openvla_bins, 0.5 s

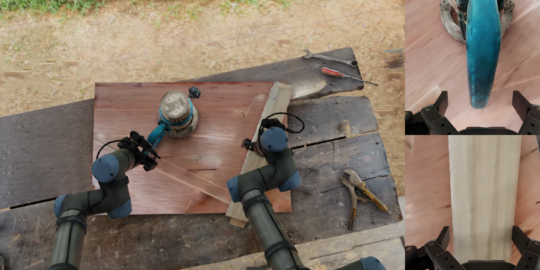R 216 65 1419, 0 17 99, 94 35 -6, 88. L -209 56 1378, 25 -14 96, 76 64 -10, 87. Camera 1457, 0 -17 -98

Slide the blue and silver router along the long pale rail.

127 127 123 128 128 128 255 128 128 129 128 128 128 254
